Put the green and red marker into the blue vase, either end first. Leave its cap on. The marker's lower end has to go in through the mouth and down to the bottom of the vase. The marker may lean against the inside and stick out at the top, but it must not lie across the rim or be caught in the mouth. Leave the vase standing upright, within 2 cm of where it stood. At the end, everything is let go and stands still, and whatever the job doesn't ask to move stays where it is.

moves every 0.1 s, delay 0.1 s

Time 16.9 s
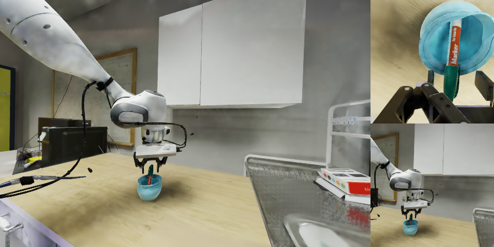C501 R462557382488593535406501467064e387445291

R502453486499500501520
R502449482498501501511
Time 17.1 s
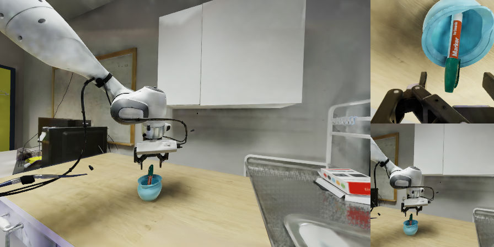C501 R462553383488592537406501467082e385445289

R501457482497501501500
R500467483496501501500
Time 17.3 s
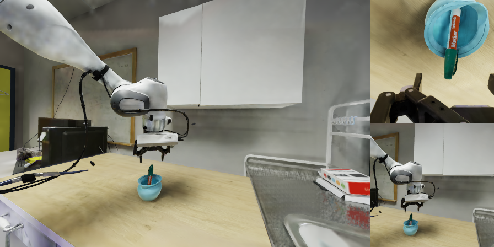C501 R463545381488592538406502466088e384445285

R500481486495501501500
R500492488495501501500
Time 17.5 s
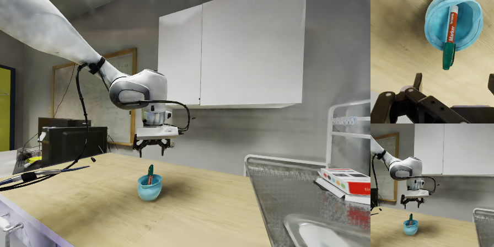C501 R463540380488592538406502466088e382444283

R500498490495501501500
R500500490495501501500
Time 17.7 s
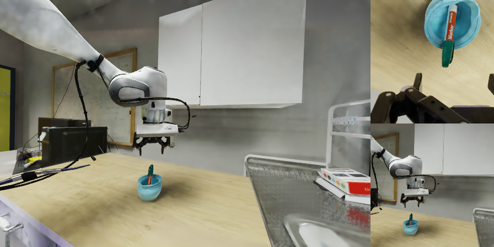C501 R463539380488592538406502467088e382444282

R500500490495501501500
R500500490495501501500
